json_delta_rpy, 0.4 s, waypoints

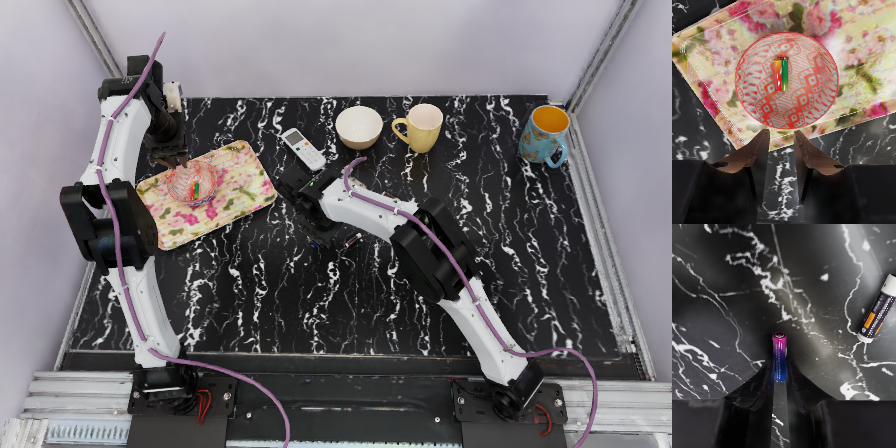R 342 59 17, 34 -5 -94, -57 -81 -16, 9. L 459 361 148, 33 5 -94, 12 -99 -2, 22. Camera -160 -26 952, 50 5 -87, 3 -100 -4

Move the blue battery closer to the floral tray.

{"right": {"position": {"x": 0.0, "y": -3.4, "z": -0.1}, "rotation": {"roll": -1.5, "pitch": -0.3, "yaw": -0.1}, "grip": 0.26}}
